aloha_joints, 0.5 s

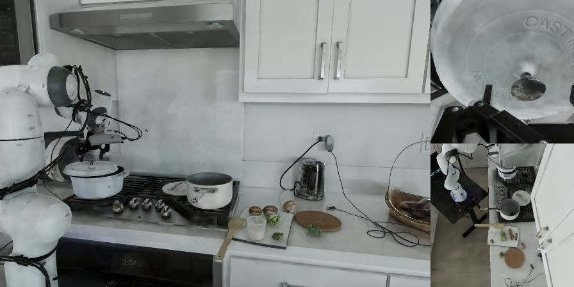R joints 33 1 28 -116 23 131 -56, 247 575 205, -12 39 -91, -97 -23 3, 87. Camera 37 -803 498, 55 82 -16, 83 -55 1
[0.580, 0.011, 0.496, -2.025, 0.407, 2.288, -0.973, 0.99]

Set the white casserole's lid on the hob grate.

[0.586, 0.017, 0.502, -2.049, 0.387, 2.348, -0.970, 0.53]
